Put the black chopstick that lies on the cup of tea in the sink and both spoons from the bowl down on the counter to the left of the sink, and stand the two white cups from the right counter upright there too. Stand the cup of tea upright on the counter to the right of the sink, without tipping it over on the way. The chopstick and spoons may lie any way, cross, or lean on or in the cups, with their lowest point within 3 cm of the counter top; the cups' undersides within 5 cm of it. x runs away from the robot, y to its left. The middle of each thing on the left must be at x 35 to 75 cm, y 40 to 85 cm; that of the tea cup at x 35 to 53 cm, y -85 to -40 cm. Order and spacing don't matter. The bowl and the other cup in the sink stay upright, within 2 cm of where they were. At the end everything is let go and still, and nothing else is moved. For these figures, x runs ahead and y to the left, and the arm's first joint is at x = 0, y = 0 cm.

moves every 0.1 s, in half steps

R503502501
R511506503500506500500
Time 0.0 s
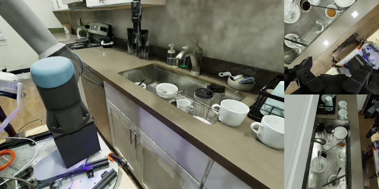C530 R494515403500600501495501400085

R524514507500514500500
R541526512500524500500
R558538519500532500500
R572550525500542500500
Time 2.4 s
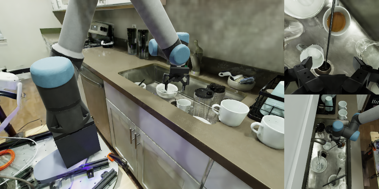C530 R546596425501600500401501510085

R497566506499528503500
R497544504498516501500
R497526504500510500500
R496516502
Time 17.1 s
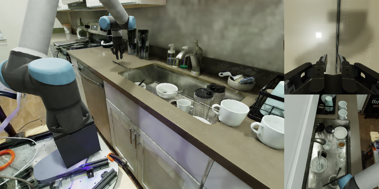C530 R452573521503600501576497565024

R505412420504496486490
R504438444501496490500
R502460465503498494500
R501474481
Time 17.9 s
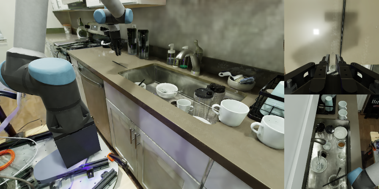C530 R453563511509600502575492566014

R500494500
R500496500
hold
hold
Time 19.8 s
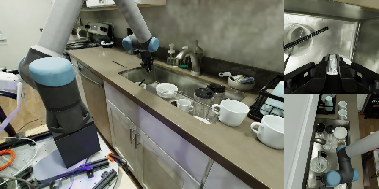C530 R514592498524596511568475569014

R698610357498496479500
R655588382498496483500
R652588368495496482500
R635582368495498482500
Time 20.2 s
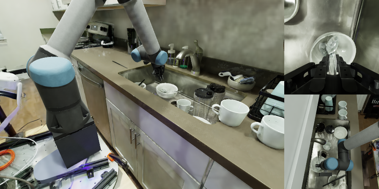C530 R535603483532594511565470570014

R620576372494498485500
R594562392495498487500
R561544424496500493500
R533530452
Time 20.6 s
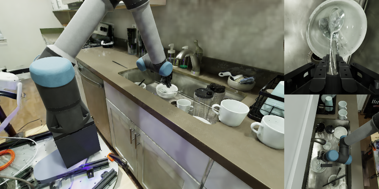C530 R548609470537592510563467571014

R515520474
R506514486
R501512493
R500510496
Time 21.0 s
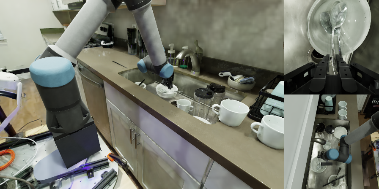C530 R549610468538592509563467571014

R498508496
R499506498
hold
hold
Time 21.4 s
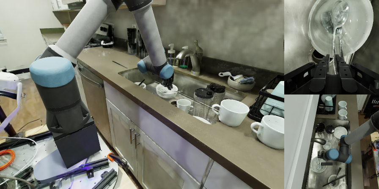C530 R549612467537592509563468571014

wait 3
R499498503
R497500504
R498502505
R497502506
R498504508
R496504509
R496506509
R496506509
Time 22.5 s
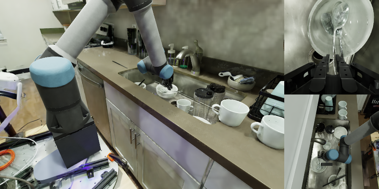C530 R549612468537592509563468571014

R496506509
R496506509
R496504509
R496504509
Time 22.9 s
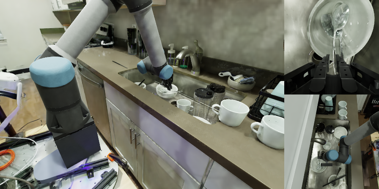C530 R549613469537593509563468571014

R496504509
R496504509
R496504509
R496506509
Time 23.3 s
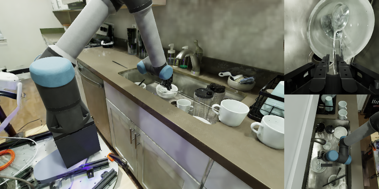C530 R548614469537593509563468571014

R496506509
R496506509
R496506509
R497504511
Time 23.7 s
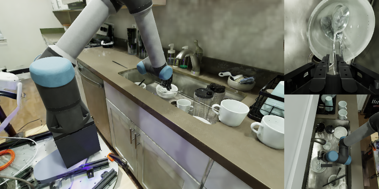C530 R548614470537593509563468571014

R497504511
R497504511
R496506509
R498506508
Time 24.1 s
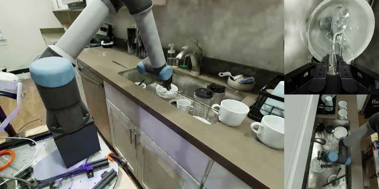C530 R548615471537592509563468571014

R498506508
R498506508
R498506508
R498506508
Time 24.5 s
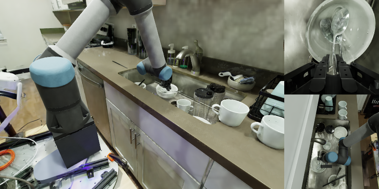C530 R548616471537593509563468571014

R498506508
R498506508
R498506508
R498506508
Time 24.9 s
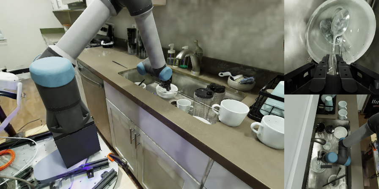C530 R547616472537593509563468571014

R498506508
R498506508
R499508507
R499508507
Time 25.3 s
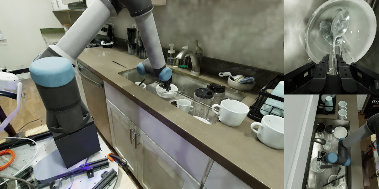C530 R547617472537593509563468571014

R501508506
R501508506
R501508506
R501508506
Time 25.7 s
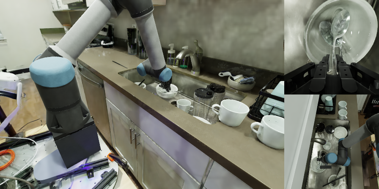C530 R548618472537593509563468571014

R500508504
R500506504
R500506504
R501506506
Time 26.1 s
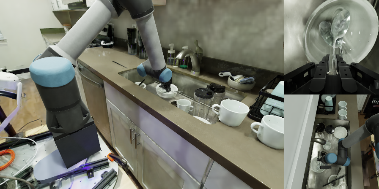C530 R548619473537593509563468571014

R501506506
R503508505
R502508504
R502508504
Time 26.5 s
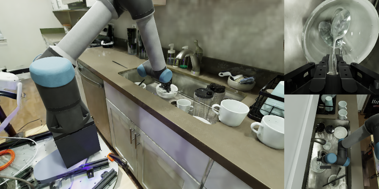C530 R548620473537592509563468571014

R502508504
R502508504
R502506504
R502506504
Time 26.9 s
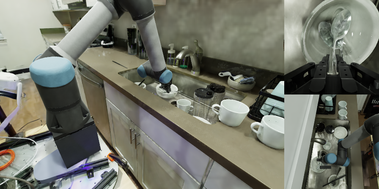C530 R548621473537592509563468571014

R504506503
R504508503
R505508504
R504508503
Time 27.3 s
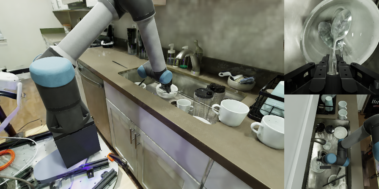C530 R548622473537592509563468571014

R504508503
R504508503
R504508503
R505508502
